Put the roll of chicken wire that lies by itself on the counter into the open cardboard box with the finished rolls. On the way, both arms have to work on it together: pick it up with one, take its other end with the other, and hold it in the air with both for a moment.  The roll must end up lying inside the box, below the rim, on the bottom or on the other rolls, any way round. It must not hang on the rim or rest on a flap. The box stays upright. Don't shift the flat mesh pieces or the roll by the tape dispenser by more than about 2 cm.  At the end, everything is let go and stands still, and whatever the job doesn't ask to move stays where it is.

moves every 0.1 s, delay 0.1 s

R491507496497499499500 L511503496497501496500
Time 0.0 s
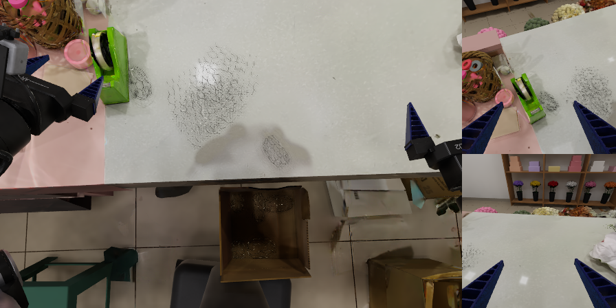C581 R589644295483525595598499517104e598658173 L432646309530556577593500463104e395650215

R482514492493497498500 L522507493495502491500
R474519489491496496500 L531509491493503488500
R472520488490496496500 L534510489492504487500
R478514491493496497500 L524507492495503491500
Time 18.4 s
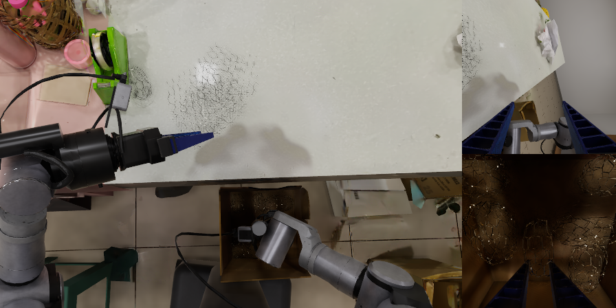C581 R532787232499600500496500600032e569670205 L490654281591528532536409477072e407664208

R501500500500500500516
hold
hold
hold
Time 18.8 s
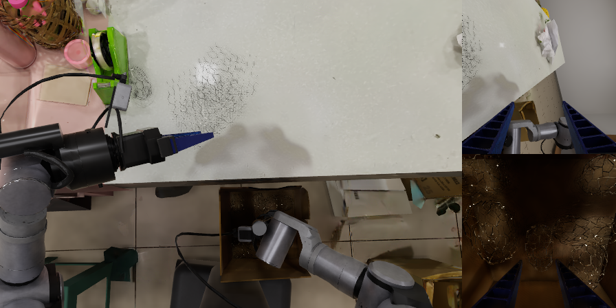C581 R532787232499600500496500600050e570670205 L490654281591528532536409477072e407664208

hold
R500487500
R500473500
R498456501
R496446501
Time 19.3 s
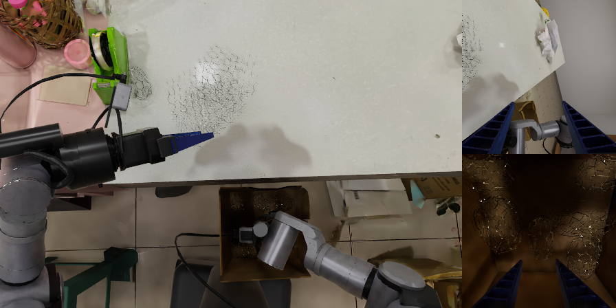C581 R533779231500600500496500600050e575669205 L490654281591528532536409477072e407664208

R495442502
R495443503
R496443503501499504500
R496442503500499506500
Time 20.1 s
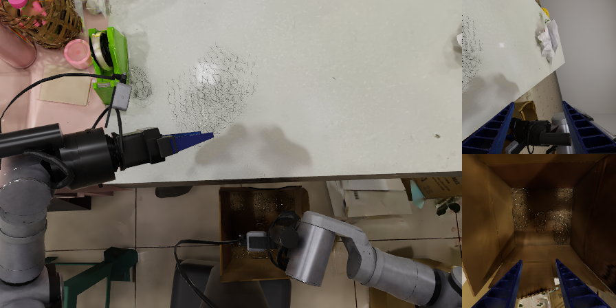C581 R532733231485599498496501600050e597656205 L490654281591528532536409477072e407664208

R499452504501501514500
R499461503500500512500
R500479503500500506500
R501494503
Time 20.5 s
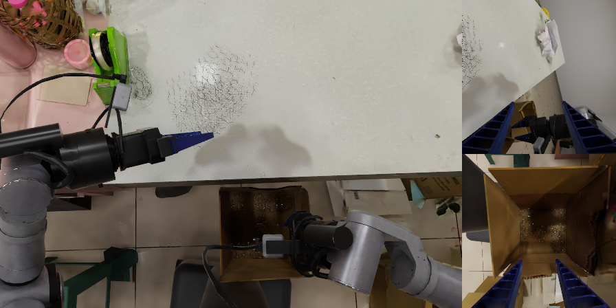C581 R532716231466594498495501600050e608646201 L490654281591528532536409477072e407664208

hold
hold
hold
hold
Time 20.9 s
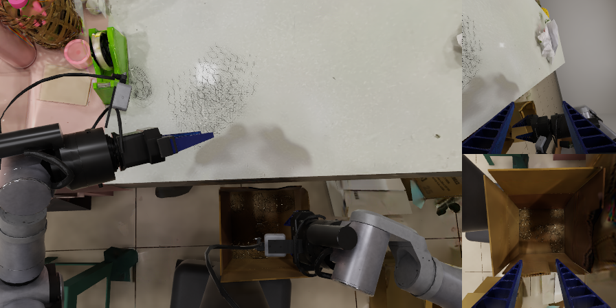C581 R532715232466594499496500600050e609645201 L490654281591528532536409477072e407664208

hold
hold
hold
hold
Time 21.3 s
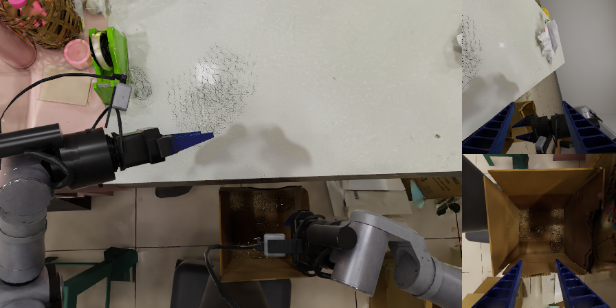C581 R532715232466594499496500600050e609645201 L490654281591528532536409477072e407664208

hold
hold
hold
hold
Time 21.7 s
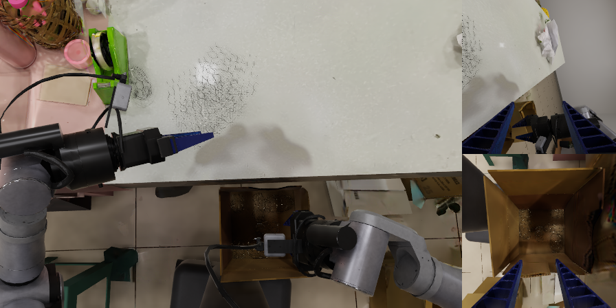C581 R532715232466594499496500600050e609645201 L490654281591528532536409477072e407664208

hold
hold
hold
hold
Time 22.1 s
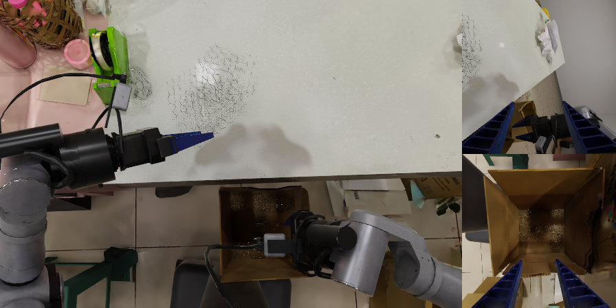C581 R532715232466594499496500600050e609645201 L490654281591528532536409477072e407664208

done
